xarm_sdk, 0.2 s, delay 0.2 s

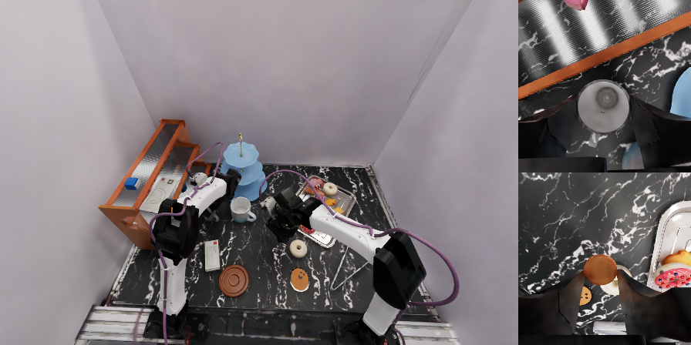R 291 -38 96, 22 33 -92, 81 -58 -2, 42. L 410 286 88, 25 72 -65, 92 -39 -9, 68. Camera -77 50 847, 68 1 -74, 4 -100 2
right.set_servo_cartesian([290.9, -38.5, 95.8, -178.9, -23.3, 54.1])
right.set_gripper_position(394)
left.set_servo_cartesian([409.9, 285.9, 88.4, -172.5, -48.7, 61.1])
left.set_gripper_position(635)

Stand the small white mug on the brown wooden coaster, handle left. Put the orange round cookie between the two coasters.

right.set_servo_cartesian([198.8, 12.4, 78.1, -179.4, -29.3, 58.8])
right.set_gripper_position(0)
left.set_servo_cartesian([408.2, 284.7, 84.0, -172.7, -47.7, 61.3])
left.set_gripper_position(254)
